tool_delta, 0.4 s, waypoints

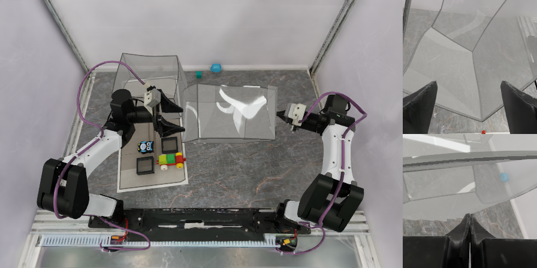R 250 722 484, -85 24 47, 28 -55 79, 0. L -78 718 463, 100 3 9, 9 -8 -99, 78. Camera 966, -1 87 49, 100 1 0

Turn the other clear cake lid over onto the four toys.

R548484521513511542500 L513531486505505454501
